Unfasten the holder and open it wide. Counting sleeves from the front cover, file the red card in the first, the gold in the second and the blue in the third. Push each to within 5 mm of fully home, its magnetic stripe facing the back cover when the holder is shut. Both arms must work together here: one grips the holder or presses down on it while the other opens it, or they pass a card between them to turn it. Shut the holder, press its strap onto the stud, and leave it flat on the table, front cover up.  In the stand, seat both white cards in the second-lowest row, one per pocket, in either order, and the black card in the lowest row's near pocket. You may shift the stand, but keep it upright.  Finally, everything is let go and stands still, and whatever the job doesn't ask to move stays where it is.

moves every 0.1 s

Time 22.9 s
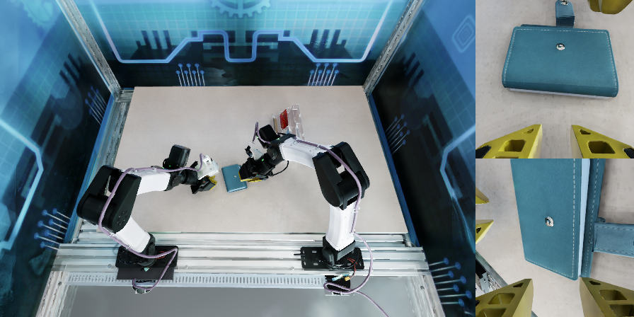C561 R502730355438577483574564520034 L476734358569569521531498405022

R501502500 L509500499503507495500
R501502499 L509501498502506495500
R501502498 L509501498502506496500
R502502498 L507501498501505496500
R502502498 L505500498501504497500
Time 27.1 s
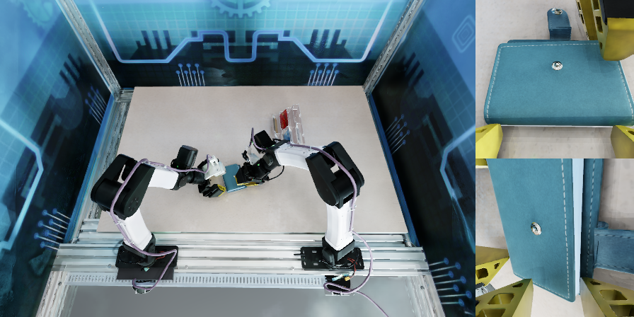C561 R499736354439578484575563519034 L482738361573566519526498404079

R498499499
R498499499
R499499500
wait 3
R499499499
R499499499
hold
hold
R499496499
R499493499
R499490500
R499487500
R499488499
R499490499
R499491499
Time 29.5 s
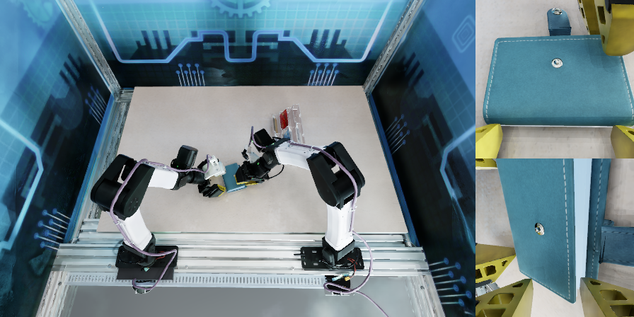C561 R499733354439578483575563519034 L482738361572566519526498404079

R500496499
hold
R501502499
R501502499
R501503499
R500499499
R500495499
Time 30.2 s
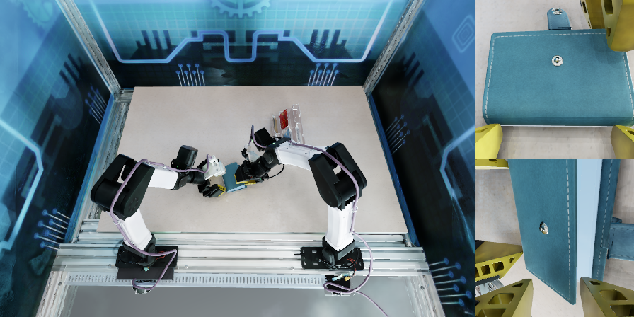C561 R498732354438577484574564519034 L482738361572566519526498404079

R499491499
R499488498
R499491499
R501496499
R504501500
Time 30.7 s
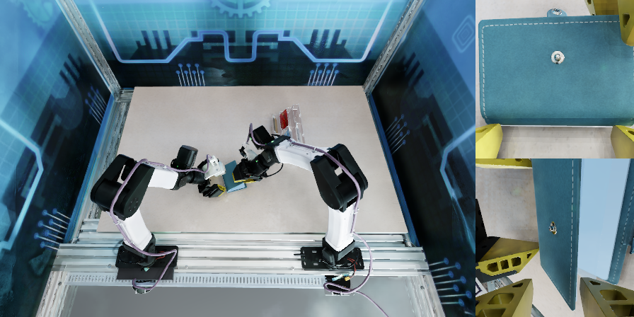C561 R496728354437576483573565521034 L482738360573566519526498404079

R506503500499501497500
R506503500499501497500
R505503501499501497500
R505503501
R504503502
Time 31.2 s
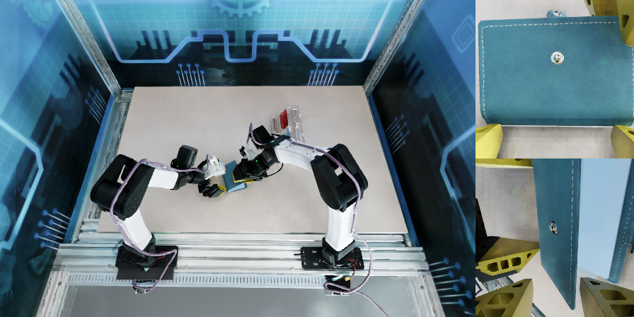C561 R497728353438576483573565520034 L483738360573566518526498403079

R504503502
R504503502
R503503502
R503503502
R502503502
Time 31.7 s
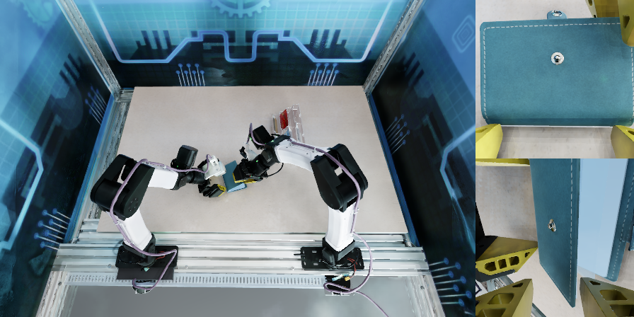C561 R497728353438577483574564520034 L483738360573566518526498403079

R502502502
R501502501
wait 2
R501501496
R502500493
R503500490
R504500488
R505500487
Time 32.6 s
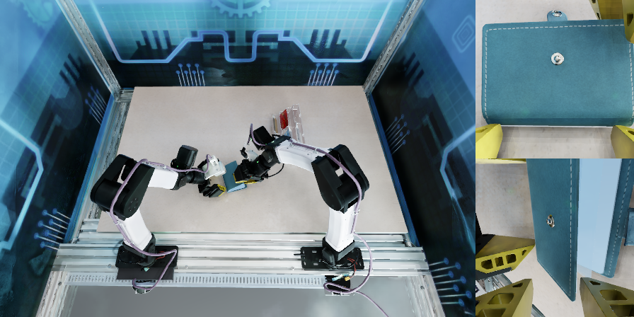C561 R498728353439577483575563520034 L483738360573566519526498403079

R504500486
R504500485
R503500486
R501500489
R500501492
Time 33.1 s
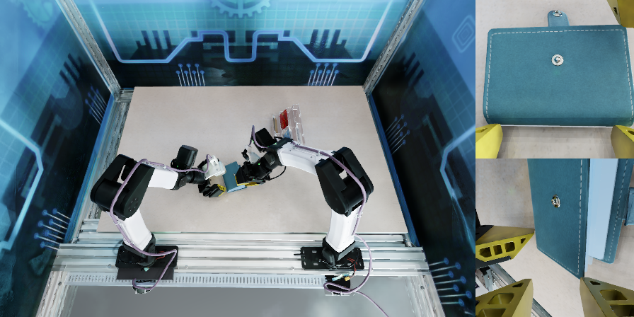C561 R499727350439578483575563519034 L483738360573566519526498403079

R500502493
R499502493
R499502494
R499501495
R499499498
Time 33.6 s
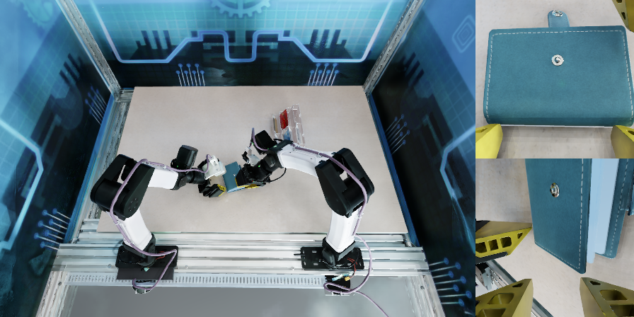C561 R499728348440578482575563519034 L483738360573566519526498403079

R499499500
hold
hold
hold
hold
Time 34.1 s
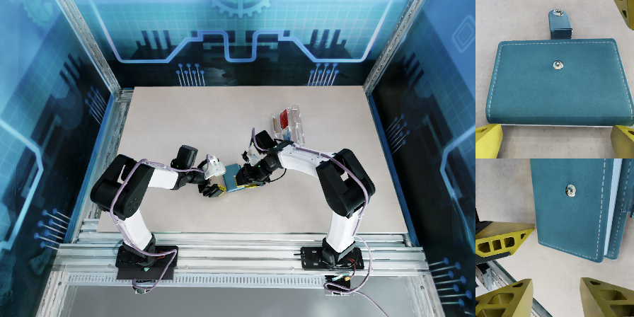C561 R499728348439577483575563519034 L483738361573566519526499403079

hold
hold
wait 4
R502503506
R505506513
R507509518
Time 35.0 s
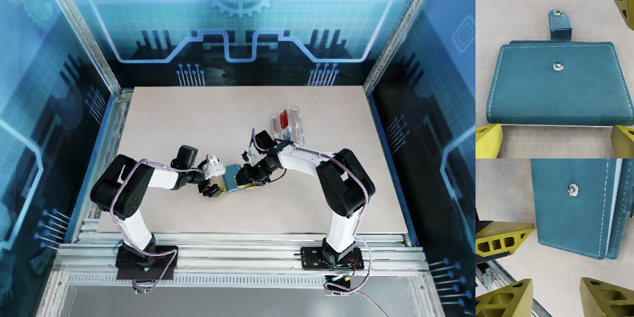C561 R499728349439577483575563520034 L483738361573566519526499403079

R507510520
R506511521
R503510515
R501511509
R501509506
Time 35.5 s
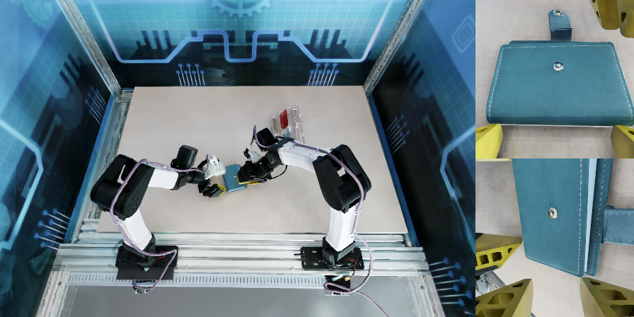C561 R501730353439578484575563521034 L483738361573566519526499403079

R501510506
R500512506
R500512506
R499512506
R497511506
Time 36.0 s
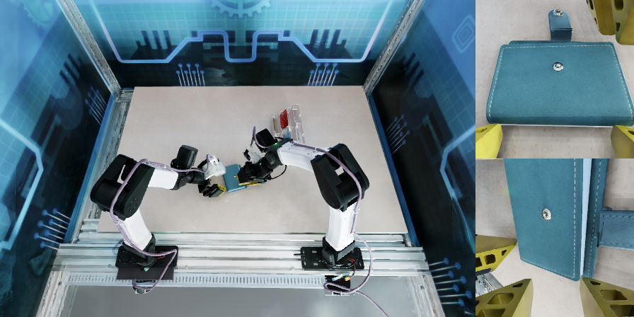C561 R501732353440578484575563520034 L483738361573566519526499403079

R497510506
R498510505
R499509505
R499508504
R500508504
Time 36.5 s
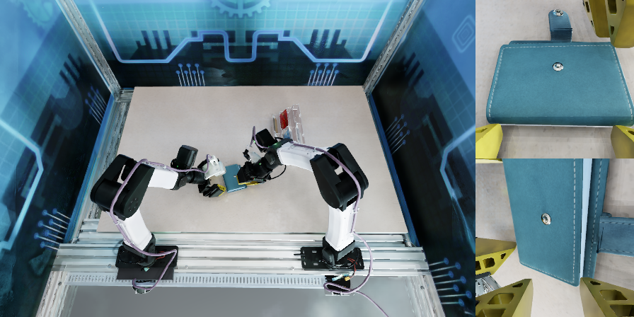C561 R500733353439578484575563521034 L483738361573566519526499403079

R500508504
R499506503
R499502504
R498497506
R499496506
